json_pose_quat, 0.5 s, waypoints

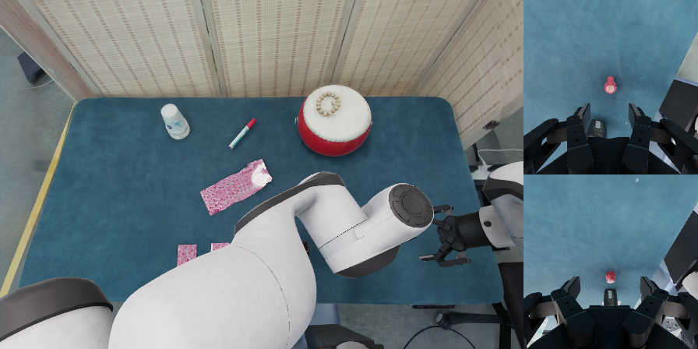R 309 -433 141, 0 57 -82, -100 0 1, 78. L 309 -253 153, 0 0 -100, -96 -29 0, 50. Camera 199 -34 879, 39 0 -92, -4 -100 -2
{"right": {"position": [0.309, -0.433, 0.141], "rotation": [0.211, -0.673, 0.675, 0.215], "gripper": 0.078}, "left": {"position": [0.309, -0.253, 0.153], "rotation": [0.002, 0.803, -0.596, 0.001], "gripper": 0.050}}

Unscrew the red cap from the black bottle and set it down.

{"done": true}
